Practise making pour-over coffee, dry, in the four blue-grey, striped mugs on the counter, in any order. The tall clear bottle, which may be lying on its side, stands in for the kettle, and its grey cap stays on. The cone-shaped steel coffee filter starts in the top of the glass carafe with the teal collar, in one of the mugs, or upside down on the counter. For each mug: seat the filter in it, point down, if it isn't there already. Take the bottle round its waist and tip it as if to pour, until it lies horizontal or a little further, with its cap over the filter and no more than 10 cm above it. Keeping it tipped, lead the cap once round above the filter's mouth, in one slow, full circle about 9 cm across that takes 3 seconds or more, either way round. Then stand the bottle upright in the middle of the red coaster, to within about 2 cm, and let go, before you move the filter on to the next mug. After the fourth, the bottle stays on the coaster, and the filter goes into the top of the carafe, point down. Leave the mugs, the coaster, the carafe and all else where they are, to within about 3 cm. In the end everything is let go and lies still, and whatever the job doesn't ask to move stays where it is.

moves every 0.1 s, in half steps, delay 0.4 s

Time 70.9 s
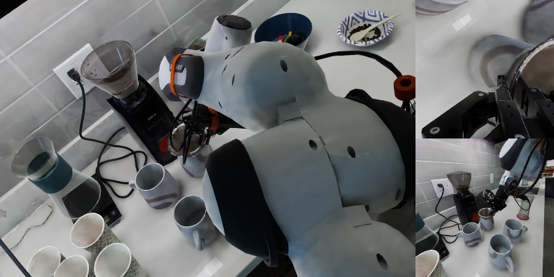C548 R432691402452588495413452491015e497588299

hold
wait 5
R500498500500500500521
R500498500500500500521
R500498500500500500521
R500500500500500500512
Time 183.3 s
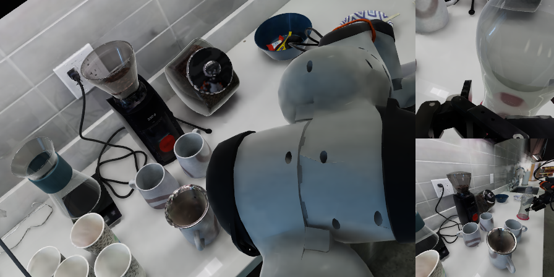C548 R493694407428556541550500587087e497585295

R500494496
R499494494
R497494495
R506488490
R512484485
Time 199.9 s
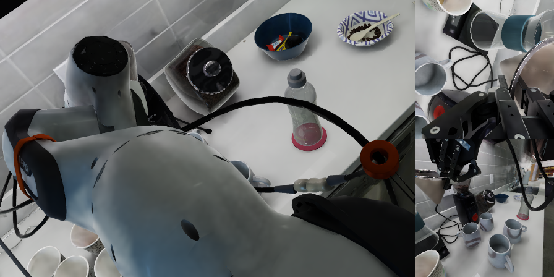C548 R387637370442576528431435533015e490570256

R446494501505502509490
R420492503507502514490
R402496510508500516490
R393500519507500514490
R402502528506500512490
R399502540505500509490
R397504548504500507490
R412504547
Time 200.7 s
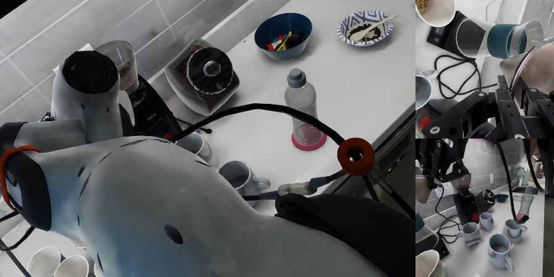C548 R378635368437571530436430532015e488570258

R412514552500502500490
R413522554497502495490
R421536552494502488490
R430548547490502480490
R447558541485502476490
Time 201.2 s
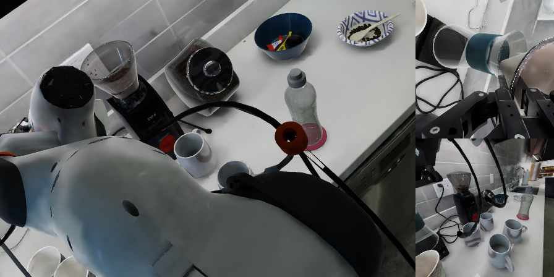C548 R363636371433568531439426529015e480573265

R458560537484504472490
R468556534486504473490
R473554532487504475490
R476552528488504477490
R479550524490504480490
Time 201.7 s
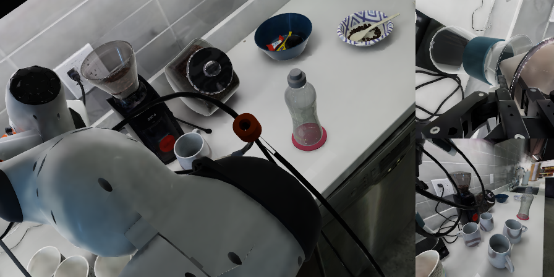C548 R353643375440575528432434532015e472578273

R482538523494504483490
R483534520495504487490
R485530519496502488490
R487530518495502489490
R488530520495504489490
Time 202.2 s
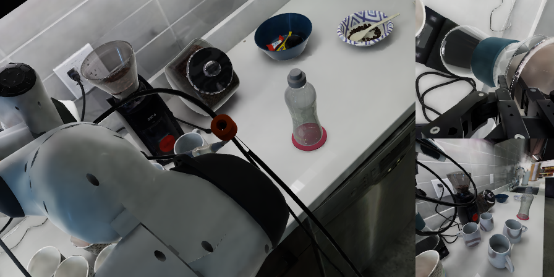C548 R350651377450584523425445536015e465582279

R488530520496504488490
R489526519497504490490
R491522518498504492490
R491520518498504492490
R493518517498504492490
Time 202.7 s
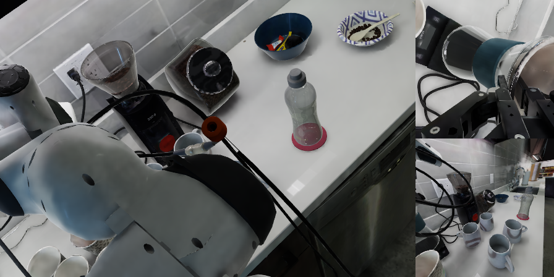C548 R348655378453586521422449537015e462585281

R495516516499504494490
R497514515499504494490
R497514515499504494490
R497512515499504494490
R497512515499504494490
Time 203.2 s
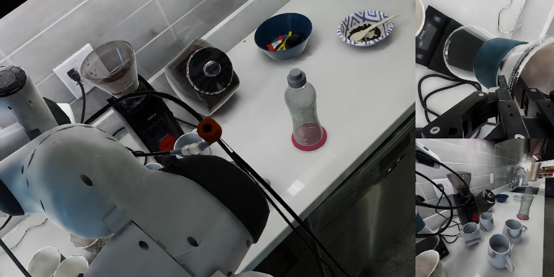C548 R347657379455587520421450537015e460587283

R496510513
R497506511
R498502505
hold
hold
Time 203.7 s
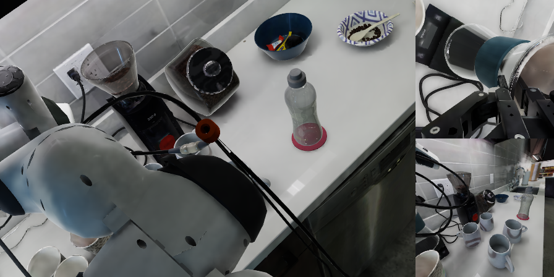C548 R347658380456588520421452538015e459588283

hold
hold
hold
hold
hold
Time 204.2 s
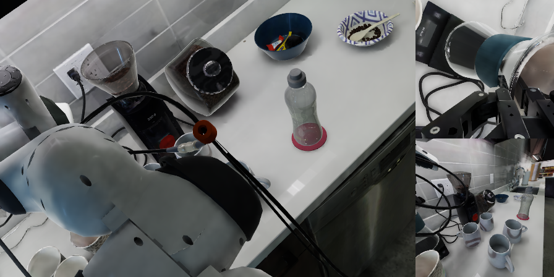C548 R346659381458588520421453539015e458589284

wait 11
R503502496
R503502496
R502504499500500500517
R502504499500500500517
R502504499500500500517
R500504500500500500508
hold
hold
hold
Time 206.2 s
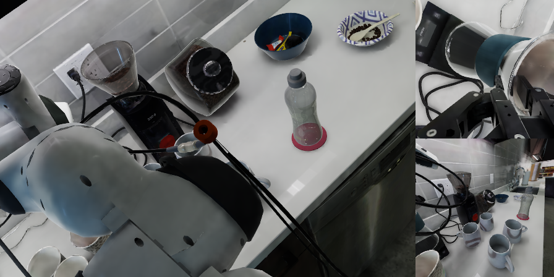C548 R346658381457588520421453539028e459589284

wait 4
R502496499
R504492498
R509478495
R516468492
R529454487503500505500
R542448481505500509500
R563448474506500515500
R578452469507498519500
R596462469507496519500
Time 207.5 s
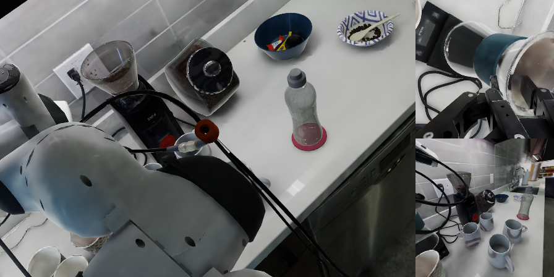C548 R347655380457588521421452538032e460587283

R602472466506496515500
R594482468505496513500
R578486469503496510500
R562490473504496507500
R549492477503496505500
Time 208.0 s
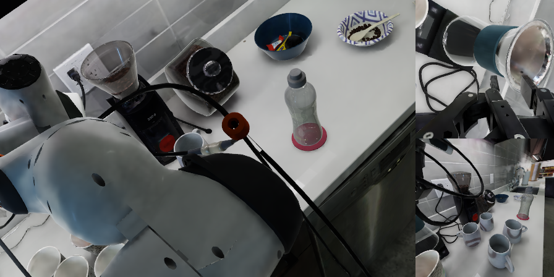C548 R357646379449582526427442537032e469579276

R538494483503496505500
R529494487503496505500
R522494491503496505500
R518492491502496504500
R516492492502496504500
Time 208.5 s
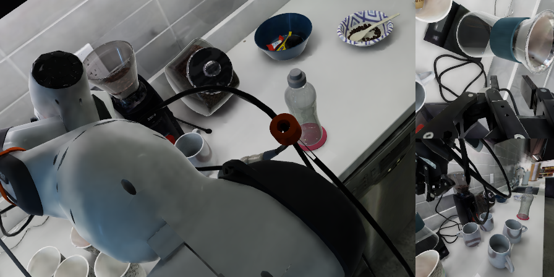C548 R370644375445579528430438536032e479574268

R517490494502496504500
R515490494502496504500
R510490497
R505492497
R499492498
